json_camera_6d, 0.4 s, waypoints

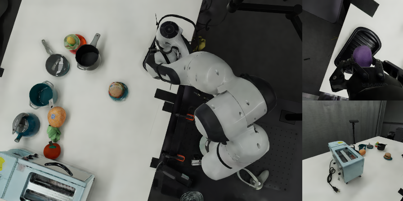R 57 -230 1301, -2 7 100, -98 18 -3, 60. Camera 1361, 0 -7 -100
{"arm": {"position": [0.057, -0.230, 1.301], "rotation": [0.177, 0.982, -0.066, -0.984, 0.175, -0.033], "gripper": 0.060}}

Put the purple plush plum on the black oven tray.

{"arm": {"position": [0.063, -0.238, 1.311], "rotation": [0.181, 0.980, -0.079, -0.984, 0.180, -0.017], "gripper": 0.020}}
